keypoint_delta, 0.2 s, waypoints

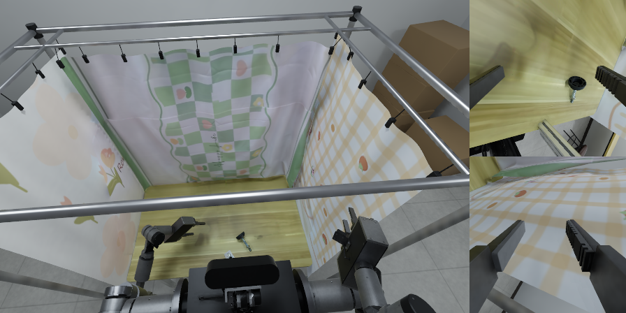R 326 616 249, 27 44 86, 15 -90 42, 41. L -230 1153 409, 54 78 30, 70 -62 36, 92. Camera 1294, -2 79 62, 100 2 0

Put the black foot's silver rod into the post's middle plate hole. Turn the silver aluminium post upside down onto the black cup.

R489531550496514486501528491 L512527472511460513548486499
